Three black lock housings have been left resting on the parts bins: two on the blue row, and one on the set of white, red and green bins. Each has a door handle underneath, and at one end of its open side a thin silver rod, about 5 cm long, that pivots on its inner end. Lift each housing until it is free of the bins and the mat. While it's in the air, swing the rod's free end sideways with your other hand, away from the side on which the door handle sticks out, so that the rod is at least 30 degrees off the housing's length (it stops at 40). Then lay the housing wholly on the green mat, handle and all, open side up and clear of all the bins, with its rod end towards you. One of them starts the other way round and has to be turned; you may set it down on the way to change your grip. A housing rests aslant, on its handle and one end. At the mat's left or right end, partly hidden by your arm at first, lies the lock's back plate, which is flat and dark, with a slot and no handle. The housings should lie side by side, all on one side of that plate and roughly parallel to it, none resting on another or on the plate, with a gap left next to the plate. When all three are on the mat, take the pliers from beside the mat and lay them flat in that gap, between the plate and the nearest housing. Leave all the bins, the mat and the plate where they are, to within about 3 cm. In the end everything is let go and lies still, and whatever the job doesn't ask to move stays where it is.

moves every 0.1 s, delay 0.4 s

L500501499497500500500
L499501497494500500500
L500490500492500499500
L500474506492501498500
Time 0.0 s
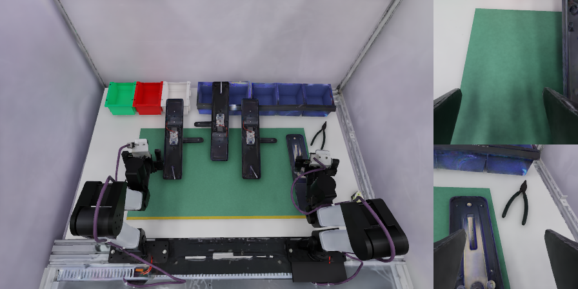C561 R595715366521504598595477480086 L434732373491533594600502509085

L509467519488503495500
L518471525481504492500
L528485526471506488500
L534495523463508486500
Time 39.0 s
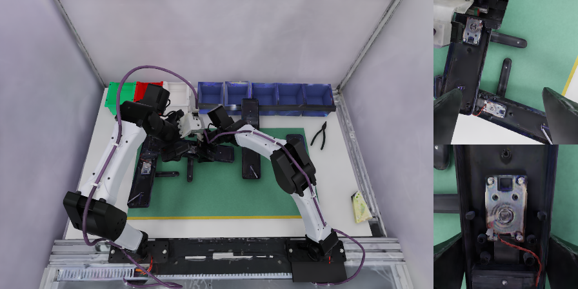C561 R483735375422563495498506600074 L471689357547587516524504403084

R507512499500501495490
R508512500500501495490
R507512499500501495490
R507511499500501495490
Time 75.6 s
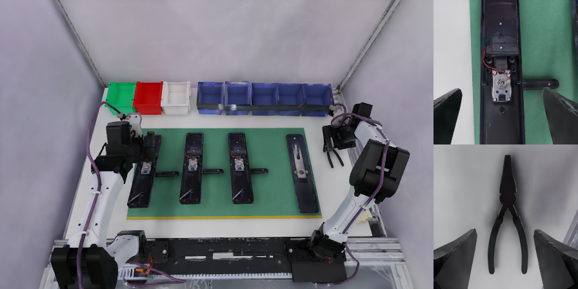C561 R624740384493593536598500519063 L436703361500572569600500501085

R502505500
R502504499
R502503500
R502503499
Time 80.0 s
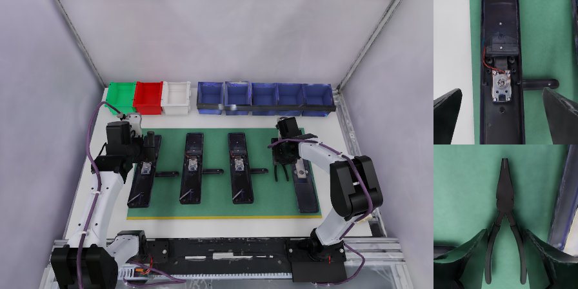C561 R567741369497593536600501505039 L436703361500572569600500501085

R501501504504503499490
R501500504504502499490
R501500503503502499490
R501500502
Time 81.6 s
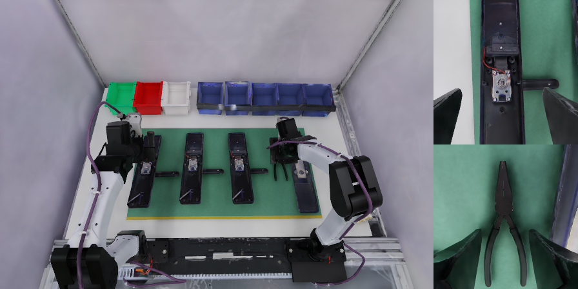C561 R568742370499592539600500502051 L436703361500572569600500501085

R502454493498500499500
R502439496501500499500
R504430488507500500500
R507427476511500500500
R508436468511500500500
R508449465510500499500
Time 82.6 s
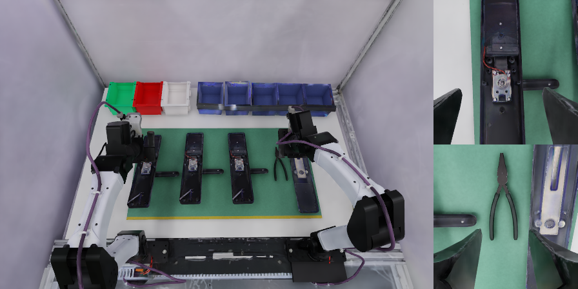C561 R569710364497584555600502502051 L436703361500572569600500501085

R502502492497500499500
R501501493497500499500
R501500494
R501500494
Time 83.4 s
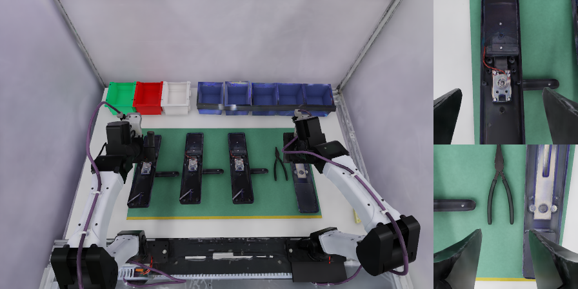C561 R571708359499584555600500502051 L436703361500572569600500501085

R500496502
R499496503
R499497503
R499497503
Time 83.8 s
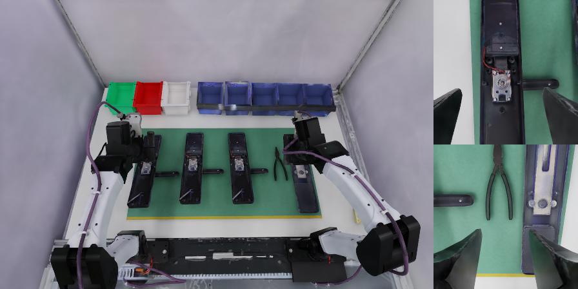C561 R571708357499585553600500502051 L436703361500572569600500501085

R499497503
R500497502
R500498502
hold
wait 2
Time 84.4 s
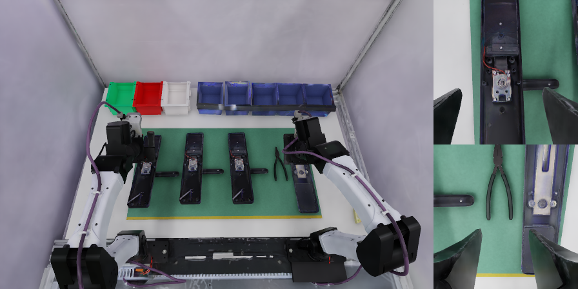C561 R571708358499584554600500502051 L436703361500572569600500501085

hold
hold
hold
hold
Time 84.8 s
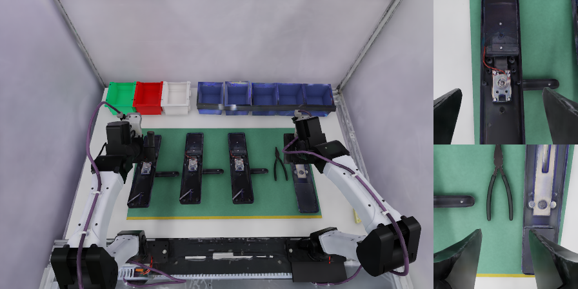C561 R571707358499584554600500502051 L436703361500572569600500501085

done
